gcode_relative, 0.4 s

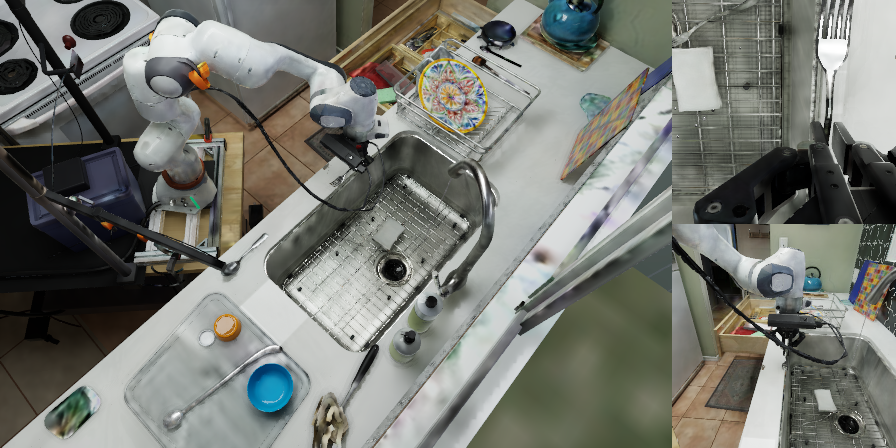R 549 -58 47, -3 -1 -100, -69 73 2, 12. Camera 434 -866 1230, 3 45 -89, 100 -7 0

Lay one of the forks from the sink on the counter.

G91 G1 X-2.8 Y4.6 Z-26.7 A0.1 B-0.2 C0.0 S0.0
